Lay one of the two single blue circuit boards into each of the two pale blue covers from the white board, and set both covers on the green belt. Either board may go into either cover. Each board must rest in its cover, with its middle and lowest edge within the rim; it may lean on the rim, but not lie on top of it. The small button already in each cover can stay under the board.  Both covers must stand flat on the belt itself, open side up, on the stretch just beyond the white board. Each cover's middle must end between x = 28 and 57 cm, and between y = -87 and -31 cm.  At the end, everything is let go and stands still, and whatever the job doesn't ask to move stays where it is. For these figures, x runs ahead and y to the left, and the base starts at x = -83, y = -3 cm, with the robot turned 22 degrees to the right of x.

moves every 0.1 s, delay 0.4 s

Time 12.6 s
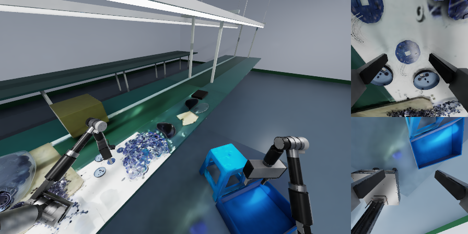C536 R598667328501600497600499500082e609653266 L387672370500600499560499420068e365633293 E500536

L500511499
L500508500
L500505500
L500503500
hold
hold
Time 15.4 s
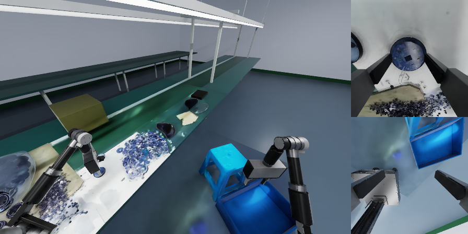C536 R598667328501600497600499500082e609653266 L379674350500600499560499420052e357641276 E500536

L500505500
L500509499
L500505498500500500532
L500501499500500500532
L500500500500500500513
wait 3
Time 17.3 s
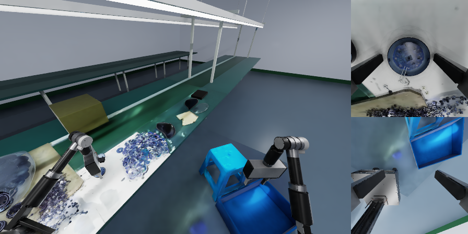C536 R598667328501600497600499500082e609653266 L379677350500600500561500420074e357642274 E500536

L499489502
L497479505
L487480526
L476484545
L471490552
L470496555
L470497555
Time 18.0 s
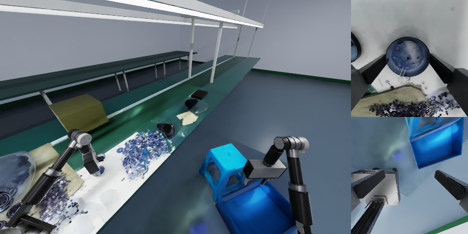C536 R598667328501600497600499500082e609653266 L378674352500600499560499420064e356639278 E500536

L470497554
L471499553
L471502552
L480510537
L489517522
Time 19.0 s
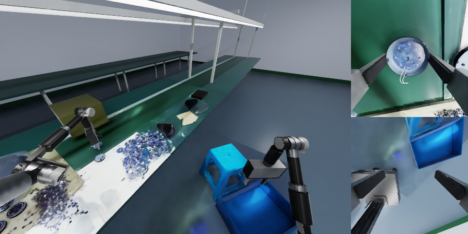C536 R598667328501600497600499500082e609653266 L350677400500600499561500421064e359606312 E500536

L500501500
hold
hold
L500500500500501500517
L500500500500501500517
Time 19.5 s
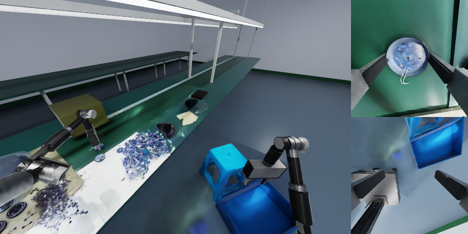C536 R598667328501600497600499500082e609653266 L350680402500600500561500421064e360605313 E500536

L500500500500500500505
hold
hold
hold
L502487499
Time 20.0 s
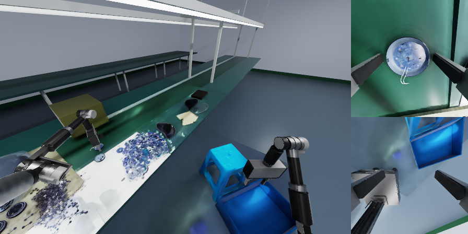C536 R598667328501600497600499500082e609653266 L350680402500600500560500420081e360605313 E500536

L504475499
L526474496500507500500
L547475491500513500500
L559487489500516500485
L564499488500517500485
L562504488500517500500
L558505488500517500500
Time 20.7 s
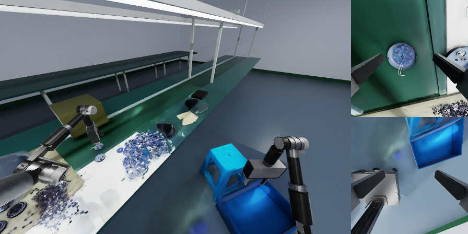C536 R598667328501600497600499500082e609653266 L358670400500600500554500416081e361607312 E500536

L539510492500513500500
L521516496500508500500
L509510498500504500500
L501502499
hold
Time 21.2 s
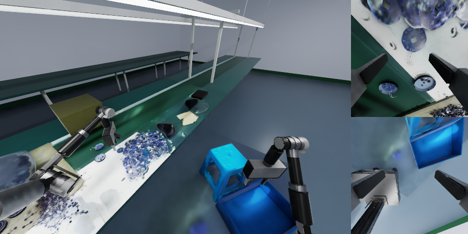C536 R598667328501600497600499500082e609653266 L390670394499600499526500404068e369616310 E500536

hold
L501507500
L503512500
L502512500
L501510500
L501507499
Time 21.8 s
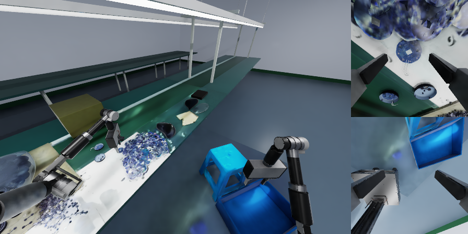C536 R598667328501600497600499500082e609653266 L393673393499600500521500402067e371618309 E500536

L501505499
L500503500
hold
hold
hold
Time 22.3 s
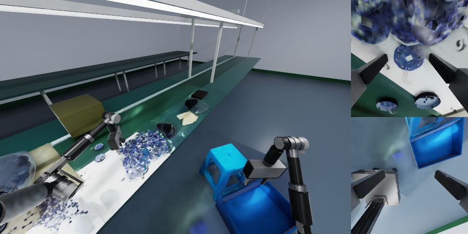C536 R598667328501600497600499500082e609653266 L394678393499600500521500402067e372619309 E500536

L499500500
L498500499
L498500500500500500462
L499501500500500500462
L500501500500500500479
L500500500500500500479
L500500500500500500479
L499492499
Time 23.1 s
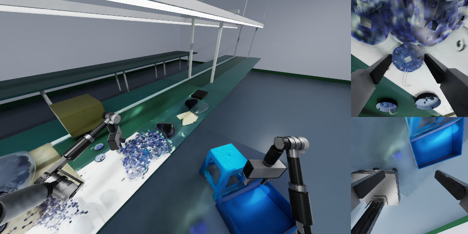C536 R598667328501600497600499500082e609653266 L394678393499600500521500402052e372619309 E500536

L498482499
L483478489
L470476480
L459487475
L454498471
L461503475
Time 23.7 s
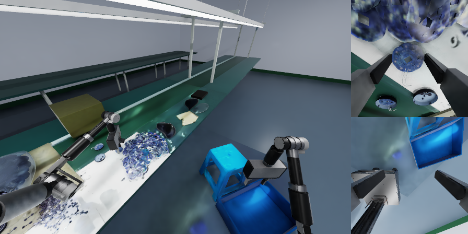C536 R598667328501600497600499500082e609653266 L392675392499600499520499402052e370620308 E500536

L469505480
L480509486
L489512492
L495507497
L499501499
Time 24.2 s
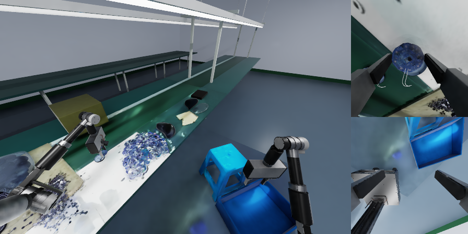C536 R598667328501600497600499500082e609653266 L372670379499600499521499402052e355623298 E500536

hold
hold
L497503501
L495506501
L495505501
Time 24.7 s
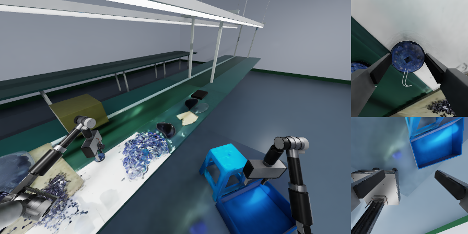C536 R598667328501600497600499500082e609653266 L368673376499600499521499402052e352625293 E500536

L496504501
L498503500500500500532
L500501500500500500532
L500500500500500500513
hold
hold
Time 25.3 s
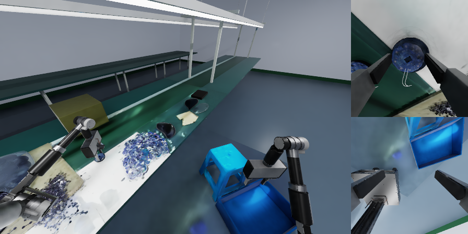C536 R598667328501600497600499500082e609653266 L367675377499600500521500402060e351625293 E500536

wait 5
L500506499
L499512498
L500508498500500500463
L500502499500500500463
L500500500500500500484
L500500500500500500484
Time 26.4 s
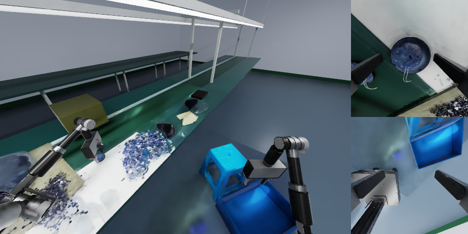C536 R598667328501600497600499500082e609653266 L366677376499600500521500402083e351626293 E500536

L500500500500500500484
L497489500
L495479501
L474481507
L453483512
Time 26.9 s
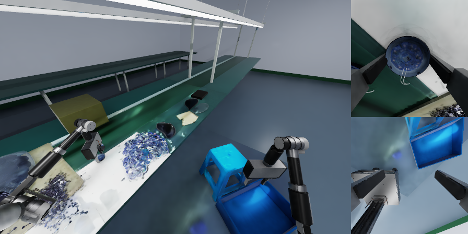C536 R598667328501600497600499500082e609653266 L366678376499600499521500402063e351626292 E500536

L445493513
L445503514
L461513509
L477519505
L489518502
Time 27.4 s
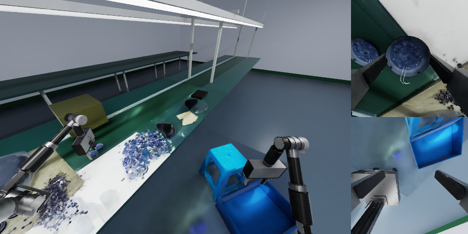C536 R598667328501600497600499500082e609653266 L352671379499600499520499402063e346620294 E500536

L496515500
L499511500
L500508500
L501504500
hold
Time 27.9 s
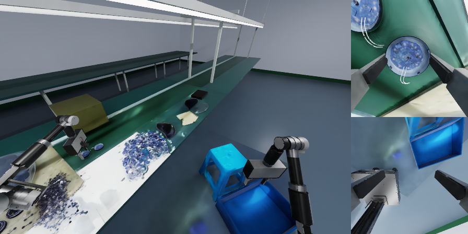C536 R598667328501600497600499500082e609653266 L336678383499600500521500402063e343615295 E500536

hold
hold
L500500500500500500518
L500500500500500500518
L500500500500500500505
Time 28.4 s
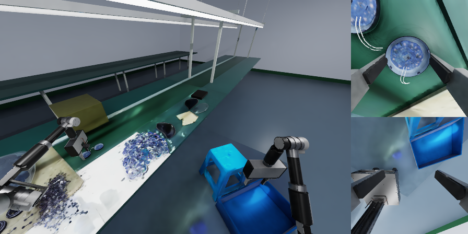C536 R598667328501600497600499500082e609653266 L337680383499600500521500402063e343616295 E500536

hold
hold
hold
L500487499
L501475499
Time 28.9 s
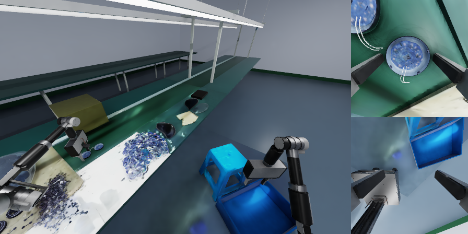C536 R598667328501600497600499500082e609653266 L337680383499600500521500402081e343616295 E500536

L511462493
L519451486
L519464487
L517479488
L509490493
L502498499
hold
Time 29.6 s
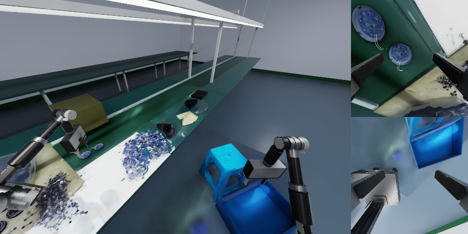C536 R598667328501600497600499500082e609653266 L343663379499600499521499402081e342615294 E500536

hold
hold
hold
hold
hold
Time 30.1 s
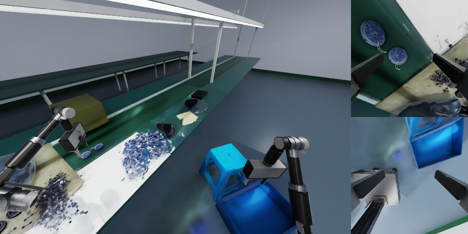C536 R598667328501600497600499500082e609653266 L346659376499600500520500402081e341616294 E500536

hold
hold
hold
hold
hold
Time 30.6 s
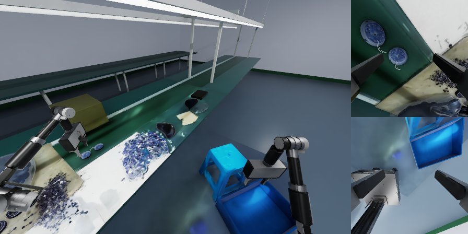C536 R598667328501600497600499500082e609653266 L346659376499600500520500402081e341616294 E500536

hold
hold
hold
hold
hold
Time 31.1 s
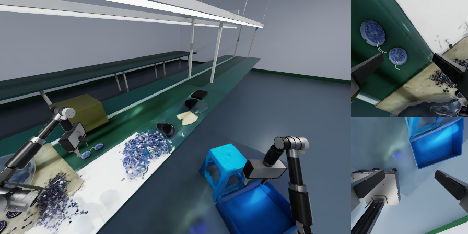C536 R598667328501600497600499500082e609653266 L346659376499600500520500402081e341616294 E500536

done
